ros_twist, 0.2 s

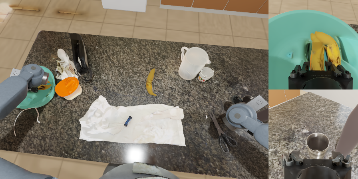R 452 -505 107, 46 -54 -70, -76 -65 0, 84. L 465 656 24, 17 49 -86, 99 -6 16, 43. Camera 122 31 886, 41 4 -91, 11 -99 0

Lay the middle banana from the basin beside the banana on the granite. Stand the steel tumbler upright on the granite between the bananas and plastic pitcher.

right_twist: {linear: {x: 0.039, y: -0.055, z: -0.069}, angular: {x: 0.03, y: 0.01, z: -0.07}}
right_gripper: {position: 0.083}
left_twist: {linear: {x: -0.001, y: -0.001, z: 0.002}, angular: {x: -0.01, y: 0.02, z: -0.01}}
left_gripper: {position: 0.037}
